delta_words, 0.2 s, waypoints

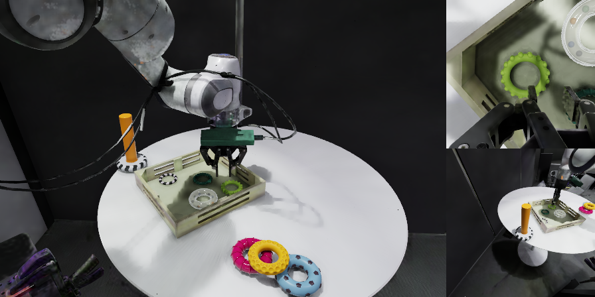R -1 485 723, 0 100 1, -100 0 -1, 35. Camera 548, 0 49 87, 100 1 0

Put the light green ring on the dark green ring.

R left 1 down 2 near 4 cw 1
